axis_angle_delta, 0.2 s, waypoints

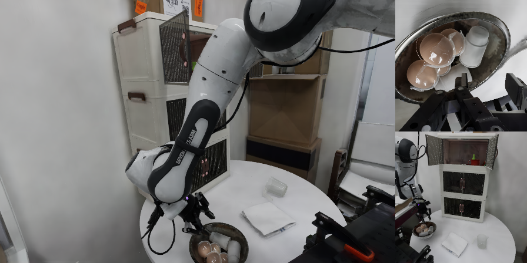R 478 216 125, -18 -59 -79, 61 -69 38, 50. Camera 22 472 612, 86 -43 -29, -46 -88 -5

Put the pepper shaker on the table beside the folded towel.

position: 0.8 -0.5 -1.8; rotation: 0.01 0.97 0.25 1.9; gripper: 5.0
